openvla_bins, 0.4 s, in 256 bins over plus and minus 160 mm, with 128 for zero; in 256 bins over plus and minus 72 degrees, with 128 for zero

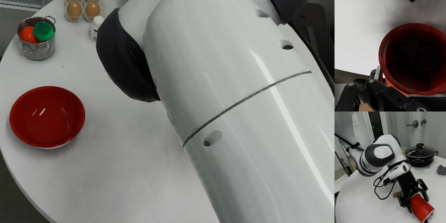R 296 31 1034, 49 53 70, 6 -82 57, 84. Camera 862, 15 -56 -81

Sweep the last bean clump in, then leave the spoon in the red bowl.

133 113 102 128 128 128 255
